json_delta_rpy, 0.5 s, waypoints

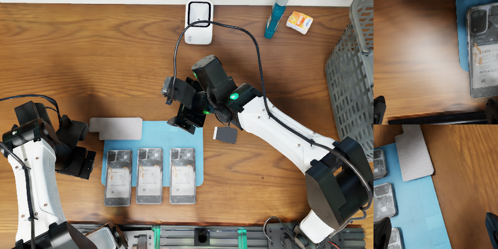R 339 76 138, 18 66 -73, 95 -30 -3, 82. L 203 342 121, -2 -1 -100, -24 -97 1, 85. Camera 41 60 919, 31 -1 -95, -5 -100 0

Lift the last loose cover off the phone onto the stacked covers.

{"right": {"position": {"x": 2.4, "y": -2.9, "z": 9.7}, "rotation": {"roll": 0.9, "pitch": -1.6, "yaw": 0.0}, "grip": 0.85}, "left": {"position": {"x": 0.0, "y": 0.0, "z": -0.1}, "rotation": {"roll": 0.0, "pitch": 0.1, "yaw": 0.1}, "grip": 0.85}}
